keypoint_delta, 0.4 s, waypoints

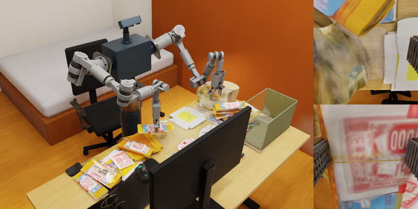R -6 1191 1478, 0 100 0, 11 0 -99, 66. L 407 1138 1752, -1 100 2, -75 1 -66, 81. Camera 1299, 0 56 83, 100 0 0

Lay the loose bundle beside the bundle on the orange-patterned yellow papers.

R441536494528499495470500510 L500500500500500500500500500
